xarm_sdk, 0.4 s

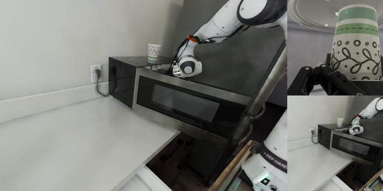R 736 -17 169, 74 50 -45, -56 83 0, 75. Camera 61 602 449, 70 -58 -42, -59 -80 12
arm.set_servo_cartesian([736.3, -17.1, 168.7, 180.0, 63.5, -146.2])
arm.set_gripper_position(724)

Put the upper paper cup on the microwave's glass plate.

arm.set_servo_cartesian([761.7, -10.6, 138.9, 180.3, 63.2, -147.5])
arm.set_gripper_position(725)
